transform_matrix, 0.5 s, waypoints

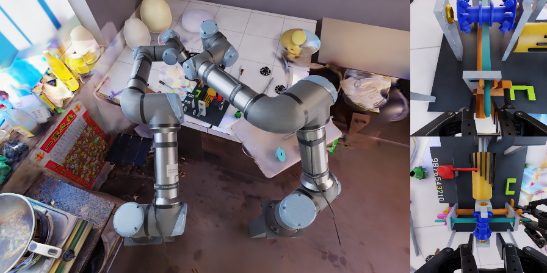R 730 -54 195, 22 -12 -97, 46 89 0, 40. L 806 39 48, -18 -45 -88, -89 46 -6, 28. Camera -122 18 1068, 47 0 -89, -4 -100 -2
right matrix: -0.859 0.463 0.220 0.730 0.448 0.886 -0.116 -0.054 -0.249 -0.001 -0.969 0.195; gripper: 0.040
left matrix: -0.427 -0.887 -0.176 0.806 -0.768 0.459 -0.446 0.039 0.477 -0.056 -0.877 0.048; gripper: 0.028

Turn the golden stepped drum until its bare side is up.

right matrix: -0.858 0.463 0.221 0.730 0.449 0.886 -0.116 -0.053 -0.250 0.000 -0.968 0.196
left matrix: -0.420 -0.892 -0.168 0.814 -0.778 0.449 -0.439 0.070 0.467 -0.054 -0.882 0.094; gripper: 0.027
